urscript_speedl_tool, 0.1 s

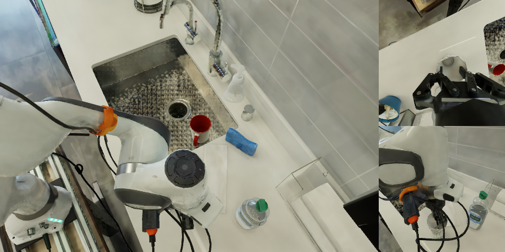R -10 781 151, 0 100 0, -9 0 100, 56. Camera 895, 0 88 47, 100 0 0

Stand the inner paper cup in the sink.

speedl(in_tool([0.002, 0.002, 0.016, 0.00, 0.00, 0.00]), a=5)
rq_move(89)
